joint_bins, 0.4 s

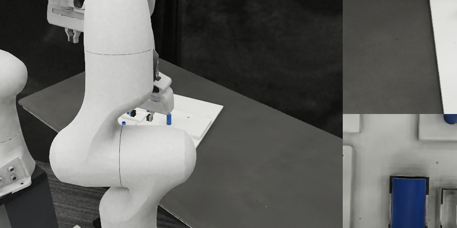R joints 41 14 1 -143 1 157 68, 350 69 108, 0 2 -100, 31 -95 -2, 43. L joints 10 -14 11 -147 3 123 56, 369 390 254, -15 -6 -99, 14 -99 4, 0. Camera -382 -705 840, 62 55 -57, 66 -75 0

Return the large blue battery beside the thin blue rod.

131 125 128 124 126 129 134 152 131 110 130 121 134 125 140 0
